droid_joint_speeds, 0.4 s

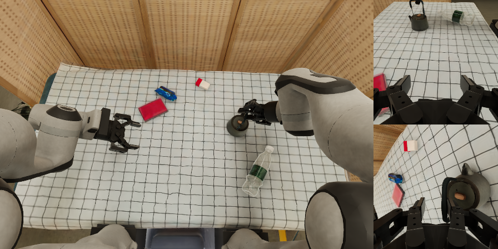R joints 22 5 -33 -142 67 134 -84, 493 -246 141, 27 58 -77, -34 -69 -64, 36. L joints 2 3 12 -150 -63 115 105, 387 174 136, 3 -81 -58, -100 -4 0, 78. Camera 140 -12 874, 38 0 -93, 3 -100 1

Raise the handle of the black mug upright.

[0.00, 0.01, 0.01, 0.01, 0.01, 0.00, 0.00, 0.57, 0.00, 0.00, 0.00, 0.00, 0.00, 0.00, 0.00, 0.08]
